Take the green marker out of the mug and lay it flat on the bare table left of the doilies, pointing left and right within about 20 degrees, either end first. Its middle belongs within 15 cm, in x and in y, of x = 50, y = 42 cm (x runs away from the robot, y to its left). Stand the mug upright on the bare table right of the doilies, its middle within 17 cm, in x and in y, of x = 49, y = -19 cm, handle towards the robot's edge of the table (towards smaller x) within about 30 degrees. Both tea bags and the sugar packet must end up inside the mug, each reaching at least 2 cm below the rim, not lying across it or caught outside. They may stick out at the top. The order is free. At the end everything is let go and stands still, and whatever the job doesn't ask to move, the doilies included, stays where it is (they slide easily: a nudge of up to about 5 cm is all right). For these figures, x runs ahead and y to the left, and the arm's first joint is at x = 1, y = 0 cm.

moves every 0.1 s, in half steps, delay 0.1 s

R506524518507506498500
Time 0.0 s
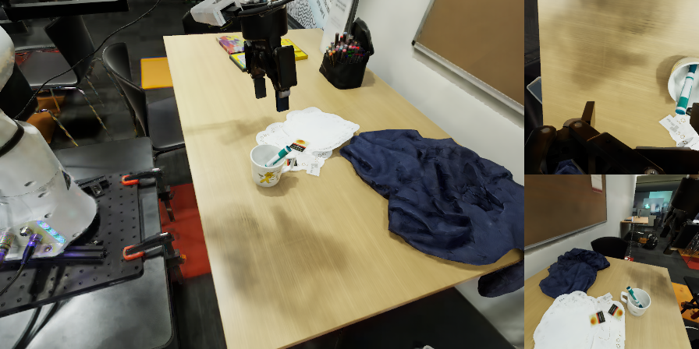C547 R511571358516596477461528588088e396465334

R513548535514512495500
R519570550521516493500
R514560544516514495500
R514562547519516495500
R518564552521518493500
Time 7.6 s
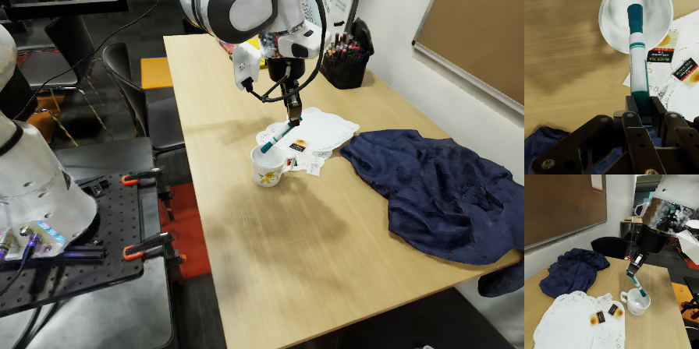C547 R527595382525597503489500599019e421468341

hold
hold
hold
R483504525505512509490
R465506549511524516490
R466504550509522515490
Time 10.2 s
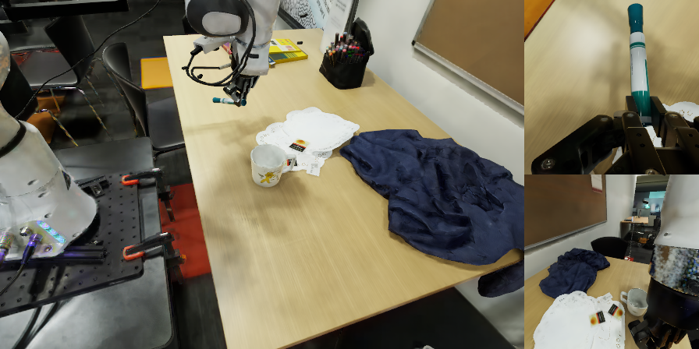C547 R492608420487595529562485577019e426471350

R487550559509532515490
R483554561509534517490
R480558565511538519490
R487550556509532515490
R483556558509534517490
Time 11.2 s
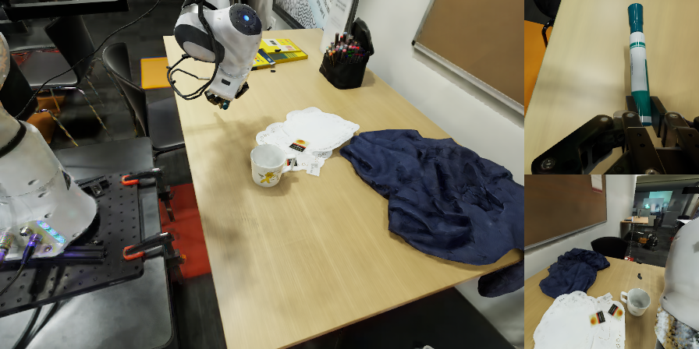C547 R478622438480585548588494547019e438479357

R496560540506522512490
R504562534504516508490
R508560532504514505490
R510554526502512504490
R511550521500508503490
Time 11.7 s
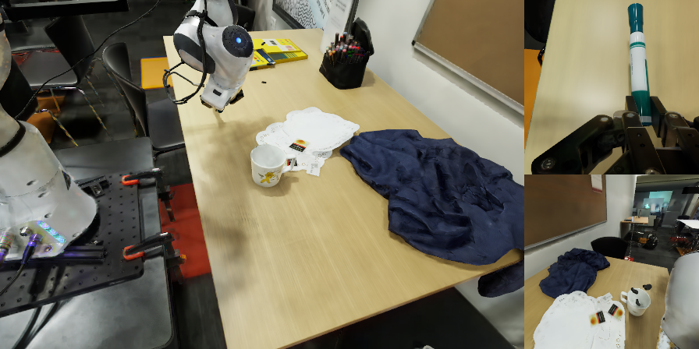C547 R474629444479582554593499537019e445484359

R515546517500506500490
R516542515498506499490
R515542514498506499490
R513540513
R513540510
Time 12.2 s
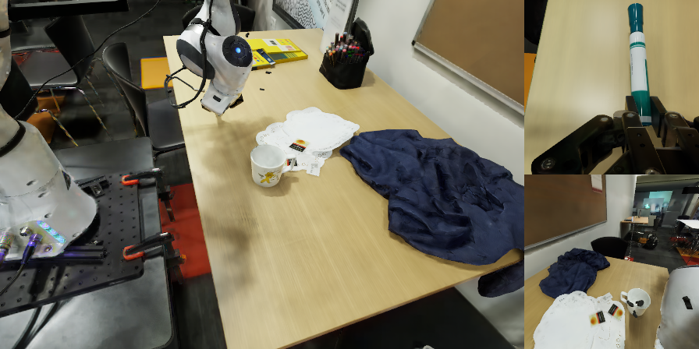C547 R474634446479581555593500536019e449488361

R513540510
R514536508
R512530507
R514526505
R512522504
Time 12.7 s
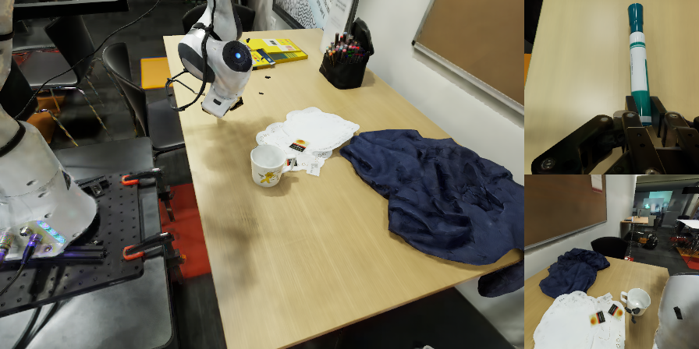C547 R474637447479581555594500535019e452491362

R513520503
R513520503
R510520503
R506516502
R503510502
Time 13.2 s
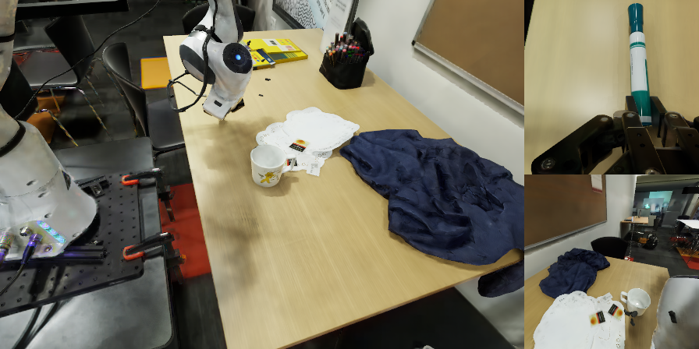C547 R475639447481581555594500534019e453492362

hold
hold
R499494502
R497496500
R498496499
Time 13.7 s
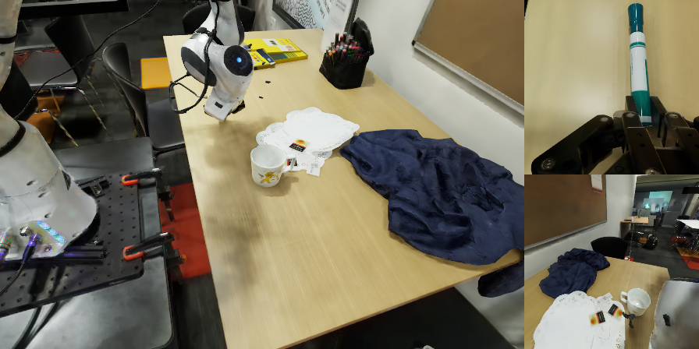C547 R475640448481581555594500533018e454493363

R498496499
R500496497
R500496497
R500496497
R500496497
R501502496
R501508496
R499508494
R498508496
R498508496500500500523
R498508496500500500523
R498508496500498500523
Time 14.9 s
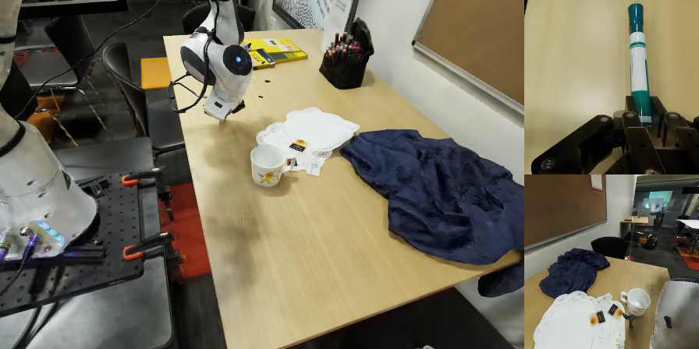C547 R475640448481581555594499533023e454493363

R497508498500498500514
R497508498499500502505
R497506498
R500504497
hold
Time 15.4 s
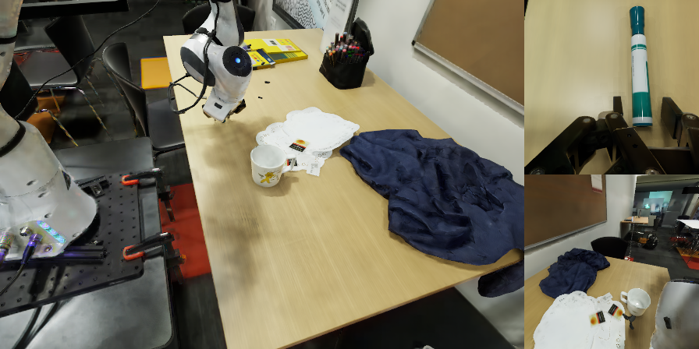C547 R475640448481581555594499533042e454493363

hold
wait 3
R509460485490508497500
R521422470479518494500
R532396436471524492500
R533378406465528490500
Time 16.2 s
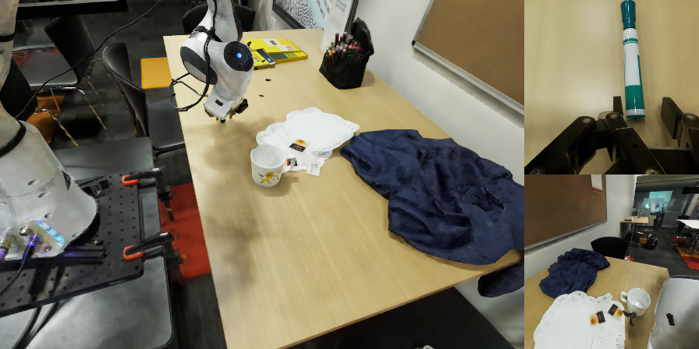C547 R478638446484584551596501529042e451491363

R526388391469526491500
R517406387472524493500
R509426388477522497500
R500450412482516501500
R500456416482516501500
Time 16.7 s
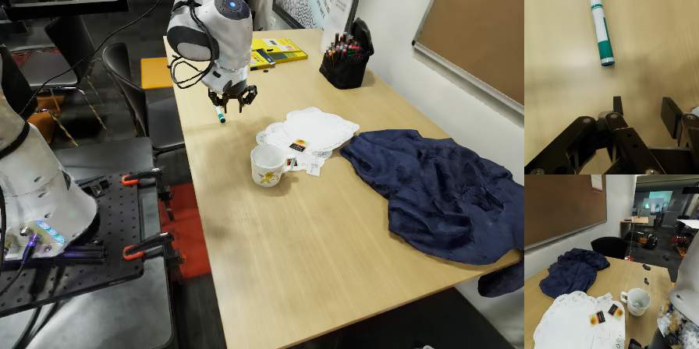C547 R487622430498593536599497513042e433477359

R502458416482516501500
R507454409480516500500
R501460424484514501500
R504466420484514501500
R506472414482516501500
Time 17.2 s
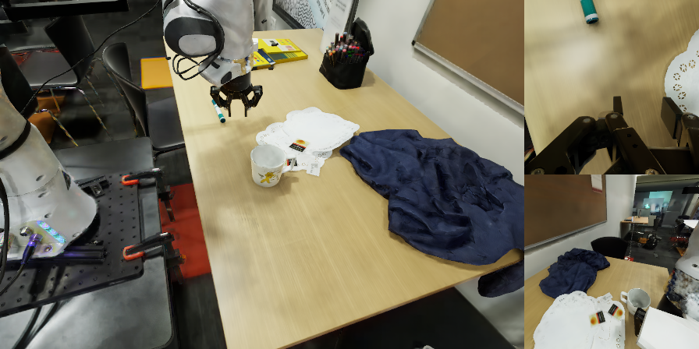C547 R492616417503597526600496504042e425472353

R511476405479518501500
R503480424484514501500
R505486422484514501500
R508494418483516499500
R510498419482514501500
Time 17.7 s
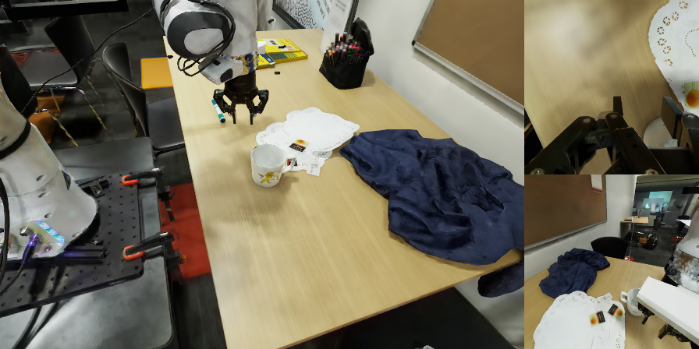C547 R496613403508599515600493495042e422470349

R511500420482514501500
R510500429484512501500
R506500437487512500500
R502500448489510501500
R500498454490508503500
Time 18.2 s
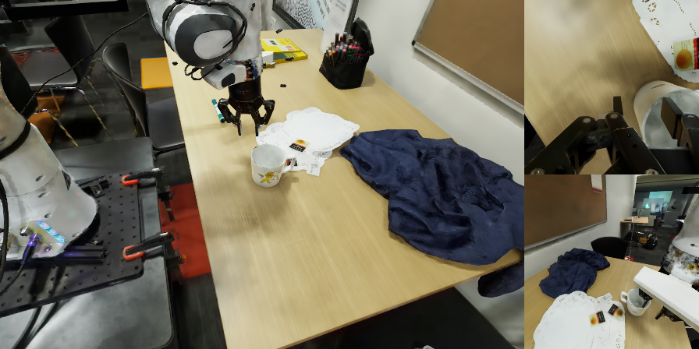C547 R500614392510599506599490487042e422470347

R499498459490506503500
R500498462493504502500
R498498463493504502500
R499498466493504502500
R497498468493504502500
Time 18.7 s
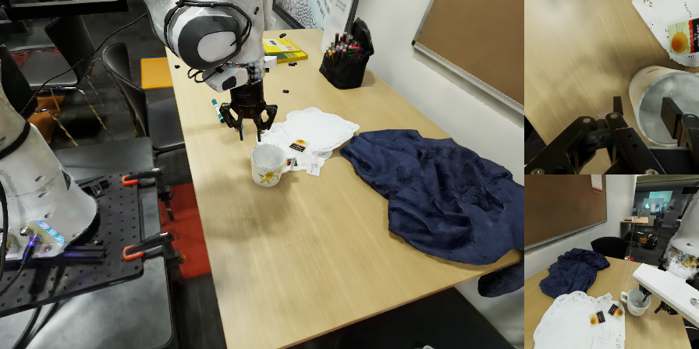C547 R502615388511599502598489484042e423470346

R497500468493504502500
R497500472493504502500
R494498475493502502500
R493498479495502504500
R492498481
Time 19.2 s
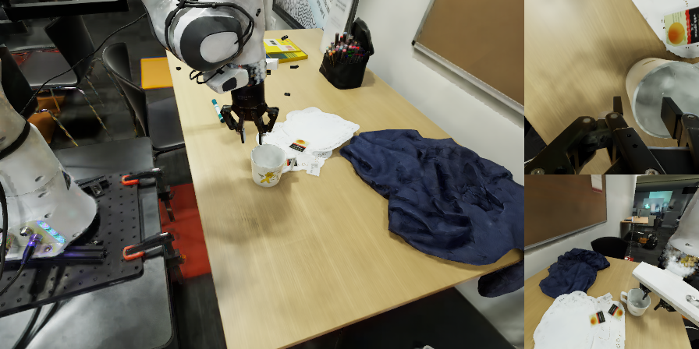C547 R502615385512599500598489483042e423470346

R494498482
R494498482
R495496486
R496496492
R497494498
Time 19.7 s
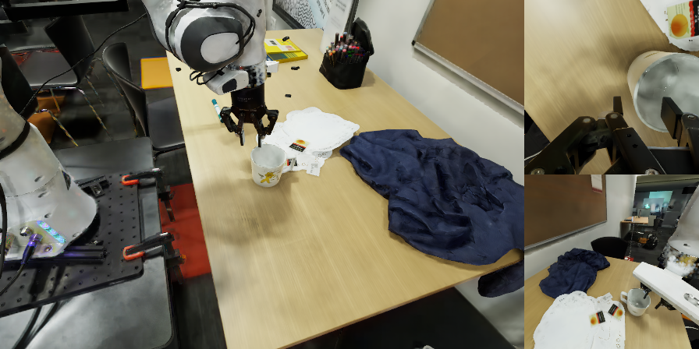C547 R502615383510599498598490482042e423469345

R496496502
R498498503
hold
hold
hold
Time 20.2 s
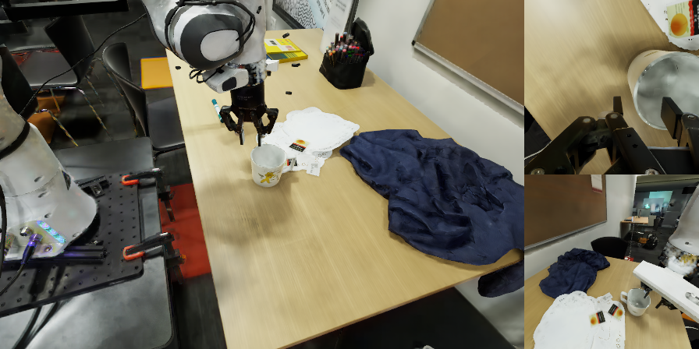C547 R502614383510599498598490482042e423469345

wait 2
R503528500
R506554499
R510576500
R514590501
R515576504
R518558504
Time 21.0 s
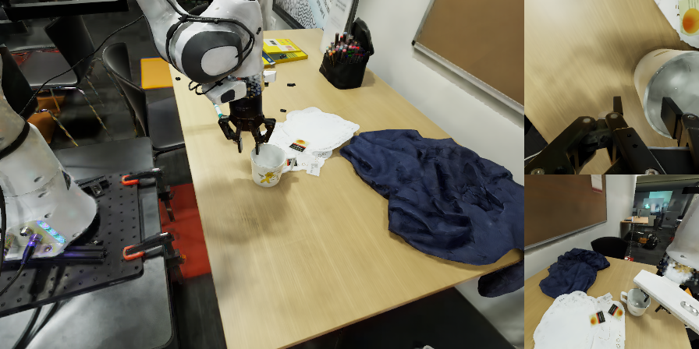C547 R500622382509600498598491483042e427471347

R522542504
R526528505
R526524505
R524520506
R522518504
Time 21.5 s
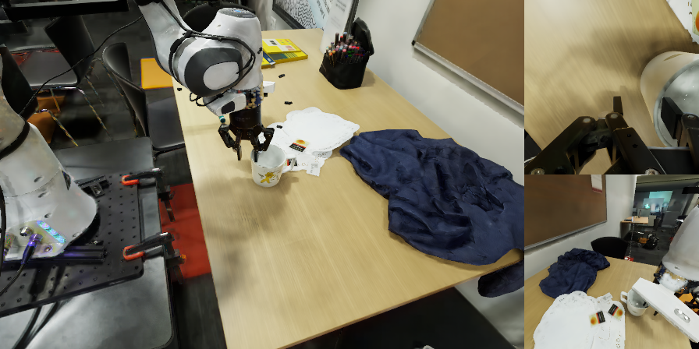C547 R500627382509600498598491482042e432474350

R522516504501500496460
R522514504501500496460
R522512504501500496461
R516512505501500498472
R511510506501500498482
